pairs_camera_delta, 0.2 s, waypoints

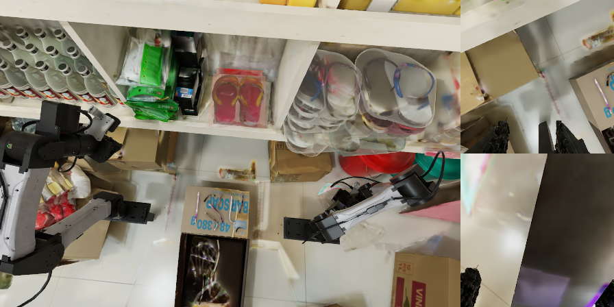R 559 259 1112, -7 38 92, 76 62 -20, 82. L -361 -29 681, 21 -6 98, 86 48 -16, 35. Camera 1233, 1 -35 -94

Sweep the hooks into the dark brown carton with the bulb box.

R: position x=+13 y=-4 z=+17 rotation rx=+3.4 ry=+2.1 rz=-0.1 grip=-1 | L: position x=+0 y=+0 z=+0 grip=+1
